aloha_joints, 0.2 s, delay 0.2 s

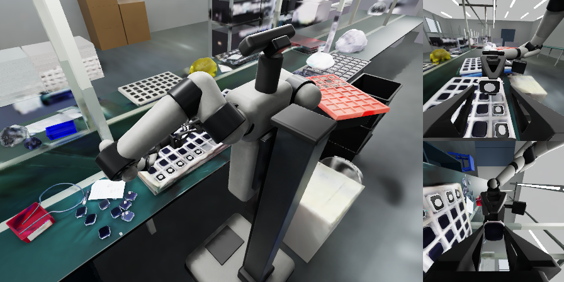R joints 3 35 -16 -113 -66 -68 3, 339 18 208, 0 100 0, 0 0 100, 37. L joints -36 60 -75 -97 50 -42 -49, 340 39 207, 1 -100 0, -100 -1 0, 67. Camera -308 476 791, 56 -52 -64, -68 -73 0
[-0.635, 1.042, -1.303, -1.696, 0.877, -0.735, -0.854, 0.74, 0.059, 0.618, -0.279, -1.971, -1.147, -1.186, 0.049, 0.41]

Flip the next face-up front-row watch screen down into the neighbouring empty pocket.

[-0.640, 1.033, -1.303, -1.697, 0.875, -0.725, -0.848, 0.67, 0.059, 0.617, -0.279, -1.971, -1.146, -1.187, 0.047, 0.00]
